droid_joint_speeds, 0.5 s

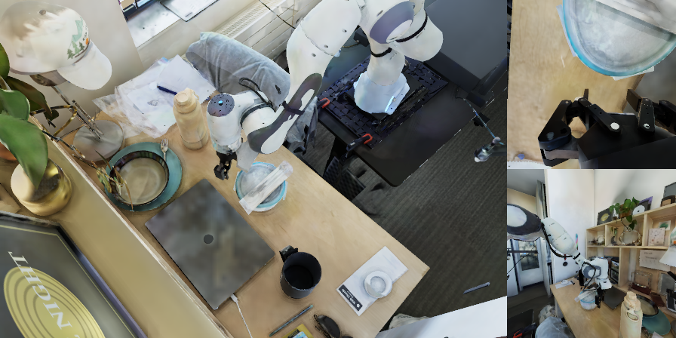R joints 8 30 -19 -112 14 140 48, 607 -106 71, 0 2 -100, 93 36 0, 68. Camera 930 389 1219, -29 -34 -89, -75 67 -1

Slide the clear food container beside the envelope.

[0.00, 0.01, 0.00, 0.00, 0.00, 0.01, 0.00, 0.20]
